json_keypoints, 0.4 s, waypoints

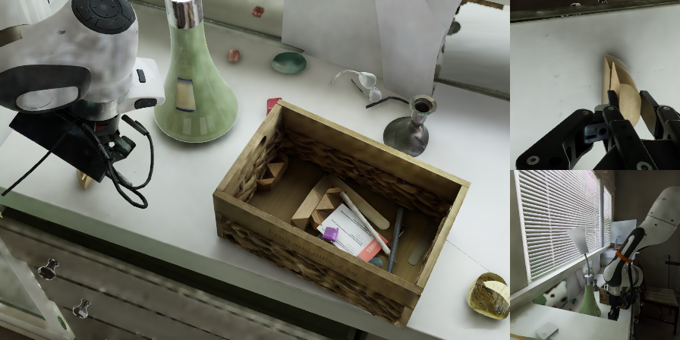R 395 55 49, -6 28 -96, -19 94 29, 27. Camera 78 -532 879, 45 36 -82, 63 -77 0
{"arm": {"points": [401.7, 21.2, 163.7, 399.0, 32.9, 42.0, 390.1, 77.4, 55.7]}}

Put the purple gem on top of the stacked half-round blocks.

{"arm": {"points": [401.1, 19.6, 162.9, 400.3, 22.3, 38.5, 388.0, 84.8, 57.6]}}
